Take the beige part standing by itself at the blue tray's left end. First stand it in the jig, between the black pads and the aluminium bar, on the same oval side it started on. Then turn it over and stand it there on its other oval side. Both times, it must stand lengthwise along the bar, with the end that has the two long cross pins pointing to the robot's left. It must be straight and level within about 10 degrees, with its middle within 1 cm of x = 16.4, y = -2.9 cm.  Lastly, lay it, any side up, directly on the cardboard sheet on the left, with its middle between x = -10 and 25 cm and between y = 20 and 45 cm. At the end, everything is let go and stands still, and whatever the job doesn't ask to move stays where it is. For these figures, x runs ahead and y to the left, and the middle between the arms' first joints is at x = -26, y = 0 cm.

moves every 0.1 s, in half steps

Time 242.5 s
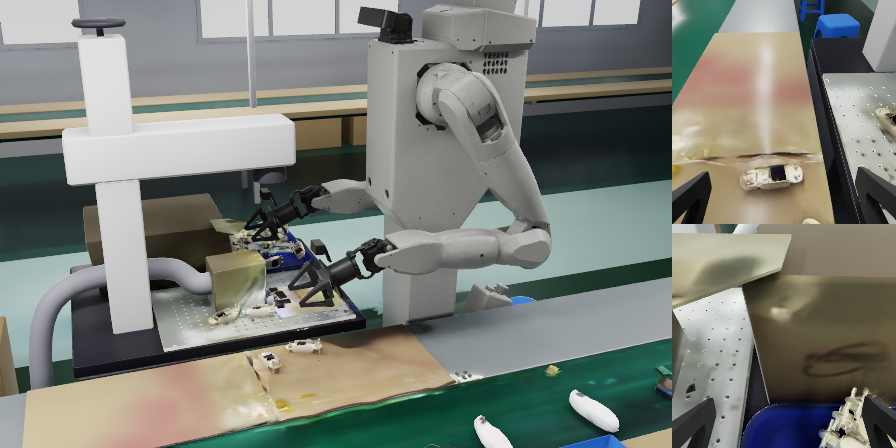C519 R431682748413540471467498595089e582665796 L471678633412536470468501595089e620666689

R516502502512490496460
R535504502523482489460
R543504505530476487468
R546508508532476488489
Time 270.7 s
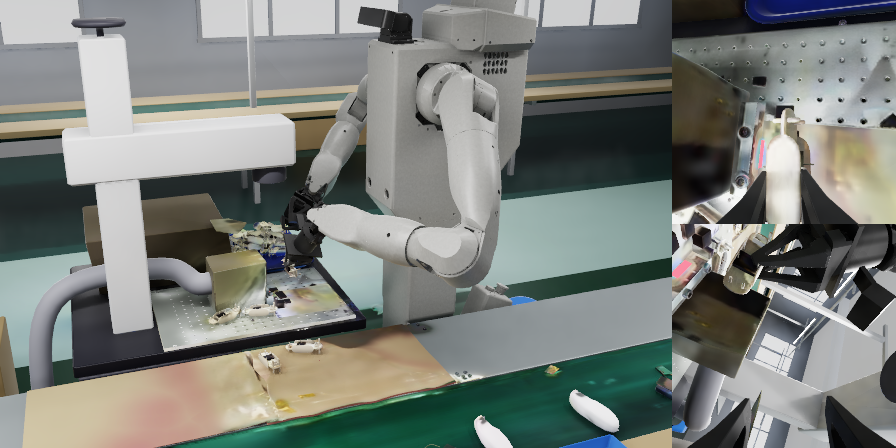C519 R462668735472505404540410483045e522615873 L463686700455577546587526541020e564641598

L463526504485504514500
L467534497488500509500
L478518496494500506500
L489516500
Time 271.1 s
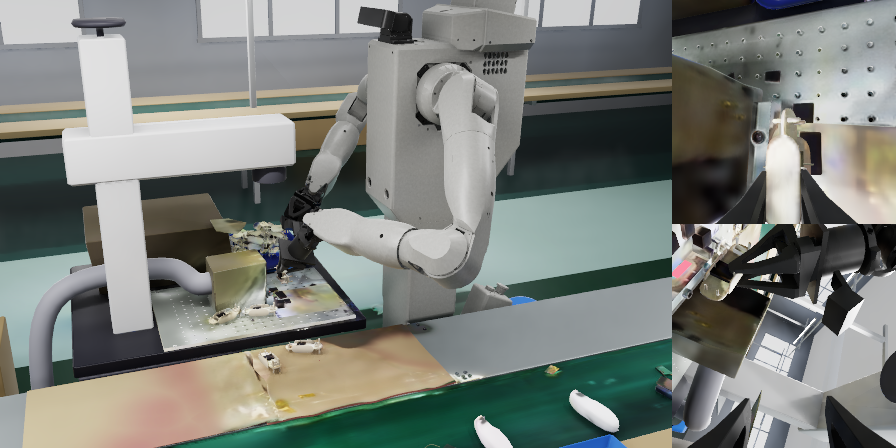C519 R462668735472505404540410483045e522615873 L459692700452577541586534538020e561643600

L490518499
L491522497
L492518499
L494514500
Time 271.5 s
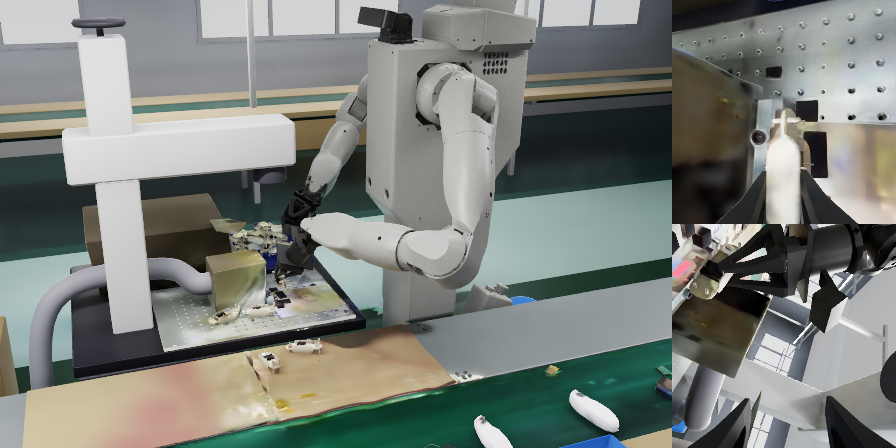C519 R462668735472505404540410483045e522615873 L457695699452577541586534538020e560643600

L494514500
L494514500
L494514500
L497510501
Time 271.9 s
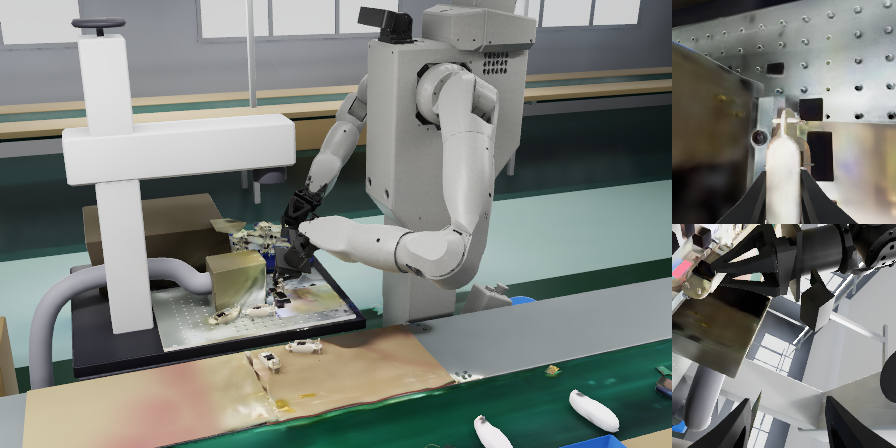C519 R462668735472505404540410483045e522615873 L456697699451577541586534538020e560643601

L499504502
hold
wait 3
L497508503
L495512502
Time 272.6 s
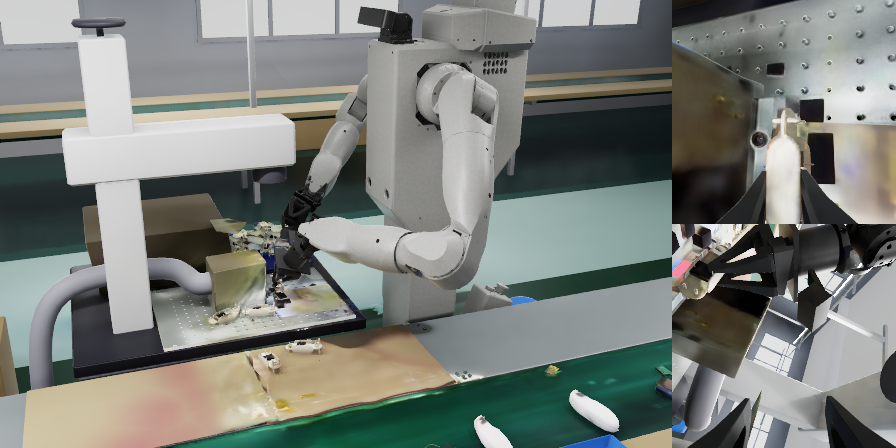C519 R462668735472505404540410483045e522615873 L455698699451577541586534538020e559644601

L497512503
L495510502
L495512502
L496510501
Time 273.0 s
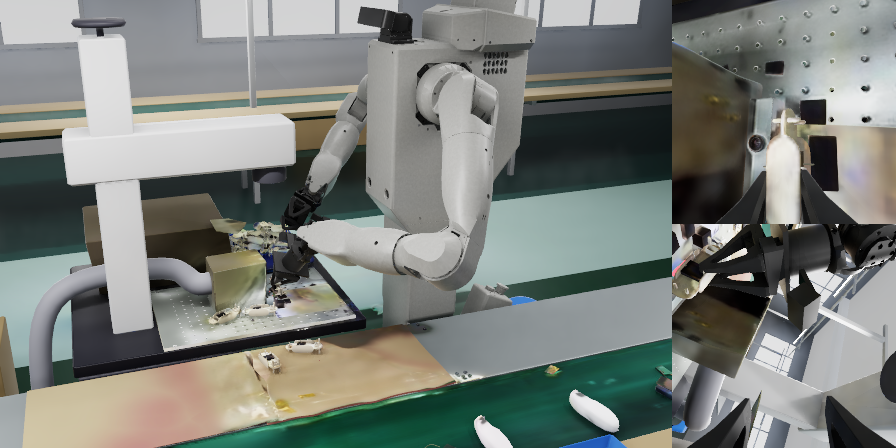C519 R462668735472505404540410483045e522615873 L454700699451577541586534538020e559645602

L497512501
L496514501
L496512501
L497512501
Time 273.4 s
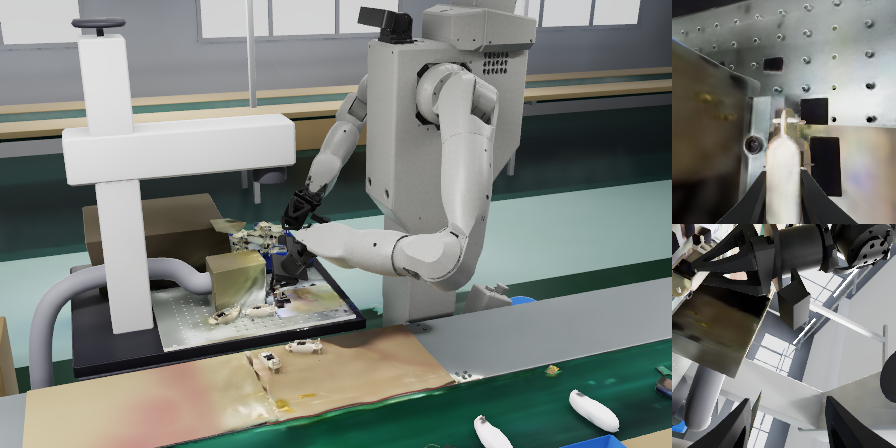C519 R462668735472505404540410483045e522615873 L453703699451577541586534538020e558645603

L497512501
L500512500
L502512501
L500514500
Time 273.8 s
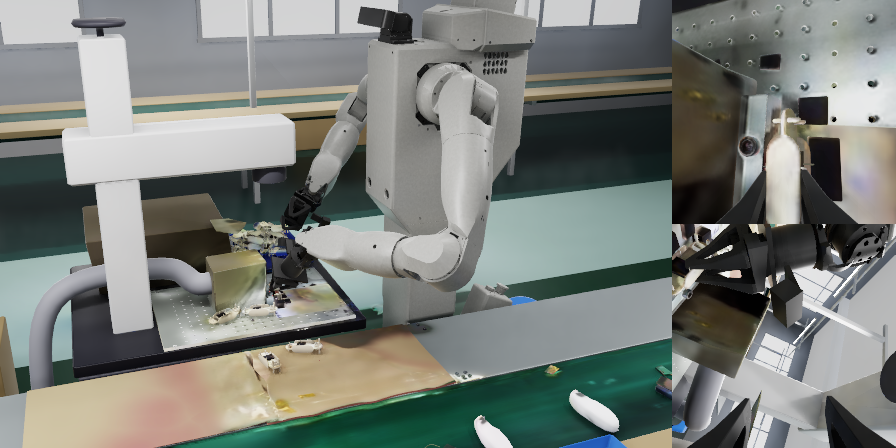C519 R462668735472505404540410483045e522615873 L453705699451577541586534538020e559646604

L500512500
L500508500
L500500500
hold
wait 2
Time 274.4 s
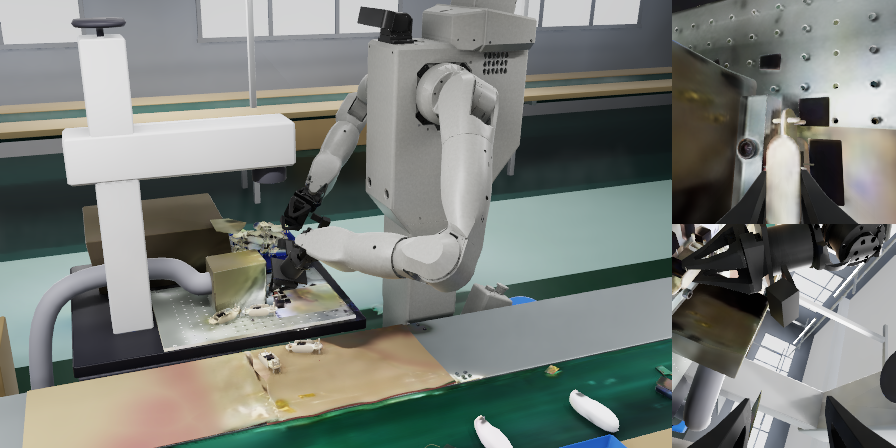C519 R462668735472505404540410483045e522615873 L453705700451576542586535538020e558646604

L500500500500500500514
L500500500500500500506
hold
hold
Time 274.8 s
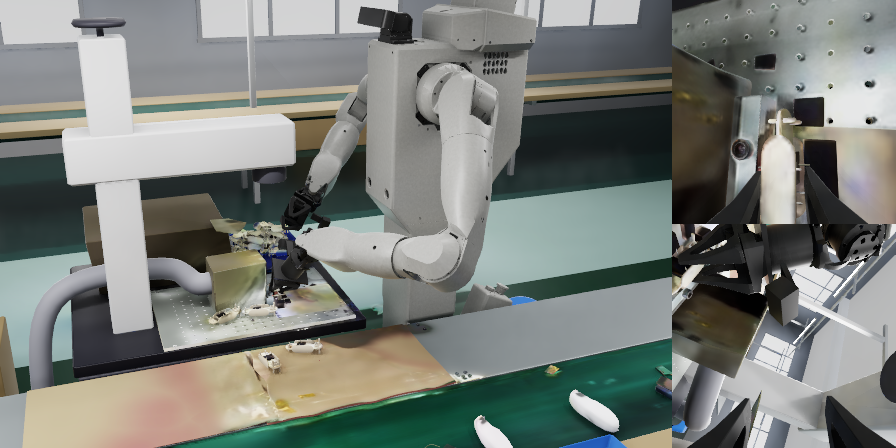C519 R462668735472505404540410483045e522615873 L454706700451577542586534537026e558646604

hold
hold
hold
L496488499500500500517
L494476498500500500517
